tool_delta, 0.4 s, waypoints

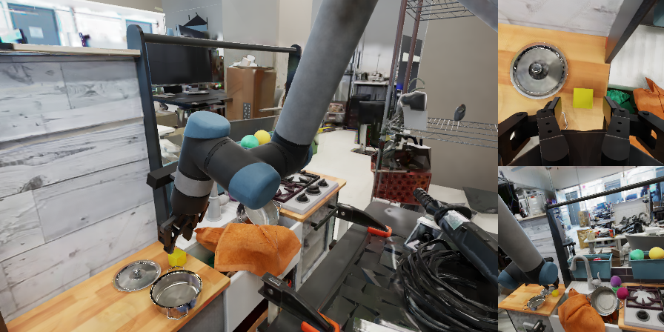R -158 369 535, -30 94 17, 49 0 87, 50. Camera 550, 0 34 94, 100 0 0

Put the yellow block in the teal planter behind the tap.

R497501541497500508500
